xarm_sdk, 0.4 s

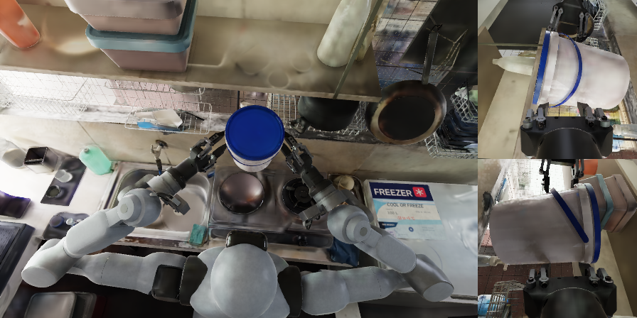R 371 -81 707, 78 60 16, -17 -3 98, 55. L 351 80 701, 76 -64 3, -2 -7 -100, 56. Camera -81 17 1282, 53 3 -85, 8 -100 2
right.set_servo_cartesian([370.7, -81.3, 706.6, 81.0, 4.7, 126.7])
right.set_gripper_position(524)
left.set_servo_cartesian([351.4, 79.9, 701.2, -88.3, -3.5, -130.2])
left.set_gripper_position(534)

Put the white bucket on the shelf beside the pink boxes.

right.set_servo_cartesian([334.0, -74.2, 818.4, 79.4, 5.7, 127.9])
right.set_gripper_position(527)
left.set_servo_cartesian([317.9, 70.7, 815.5, -87.8, -1.6, -128.0])
left.set_gripper_position(533)
